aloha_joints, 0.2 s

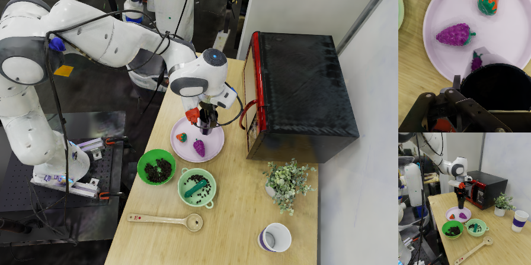R joints 30 15 -19 -119 7 133 -6, 562 114 173, -4 0 -100, -19 98 1, 76. Camera 491 -404 1056, 4 46 -89, 100 -7 1
[0.519, 0.254, -0.332, -2.084, 0.118, 2.314, -0.099, 0.87]

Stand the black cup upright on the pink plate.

[0.562, 0.244, -0.313, -2.157, 0.100, 2.413, -0.023, 0.41]
